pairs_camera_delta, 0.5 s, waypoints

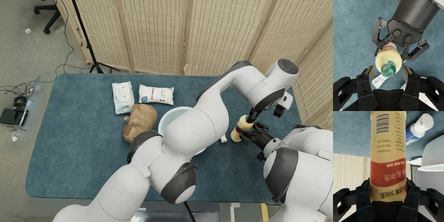R 365 67 1087, -51 -53 68, -84 46 -27, 52. L 368 18 995, -2 48 88, -52 75 -42, 52. Camera 1122, 1 -47 -88

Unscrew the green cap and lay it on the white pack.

R: grip=-40 | L: position x=+0 y=+9 z=+17 rotation rx=+0.2 ry=+0.1 rz=+0.0 grip=+1
